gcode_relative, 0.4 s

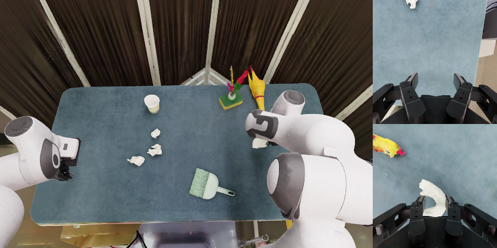R 508 -379 92, 0 0 -100, -87 -50 0, 36. L 354 412 194, 0 0 -100, -100 -2 0, 66. Camera 58 -17 1074, 47 -1 -88, -1 -100 0

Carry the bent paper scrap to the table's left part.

T1 G91 G1 X0.6 Y50.3 Z7.7 A0.1 B0.0 C-3.6 S0.0
